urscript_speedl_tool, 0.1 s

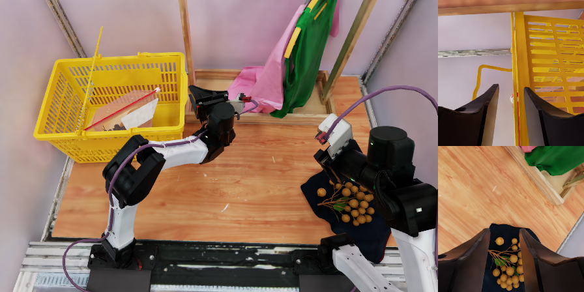R 243 638 349, -41 52 74, 70 -34 63, 35. L -88 729 621, -34 2 94, -4 100 -4, 32. Camera 971, -1 86 51, 100 1 0

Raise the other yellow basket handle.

speedl(in_tool([0.000, 0.000, 0.000, 0.00, 0.00, 0.00]), a=5) # right
rq_move(153) # right
speedl(in_tool([0.005, -0.001, -0.001, 0.00, 0.00, 0.00]), a=5) # left
rq_move(164) # left
